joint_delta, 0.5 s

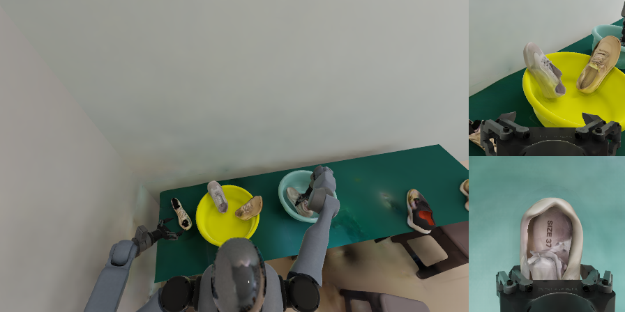R joints -145 -62 30 36 -73 34 76, 520 -417 51, -21 31 -93, -36 86 37, 80. L joints 143 -37 -105 -126 -61 24 44, 321 325 257, 60 -55 -58, -63 -77 9, 103. Camera -41 -4 1304, 62 2 -78, 1 -100 -3

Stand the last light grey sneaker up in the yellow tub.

R565525498548486476490460 L500500500500500500500499
